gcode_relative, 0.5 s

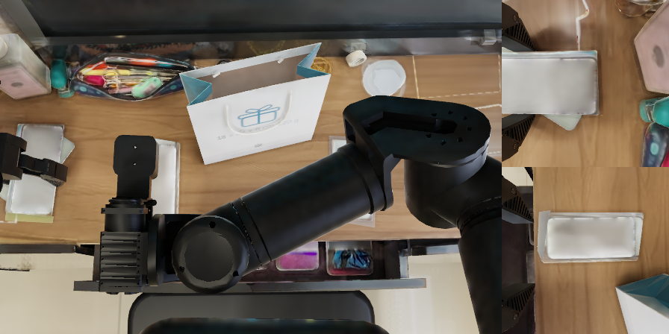R 219 131 50, 10 4 -99, 0 -100 -4, 76. L 322 356 5, 0 0 -100, -5 -100 0, 77. Camera 152 -2 855, 22 0 -98, 0 -100 0

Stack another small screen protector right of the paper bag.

T1 G91 G1 X15.4 Y-140.2 Z0.4 A-0.6 B-0.6 C0.7 S75.5
T2 G91 G1 X-0.3 Y0.3 Z18.9 A0.0 B0.0 C-0.4 S71.1
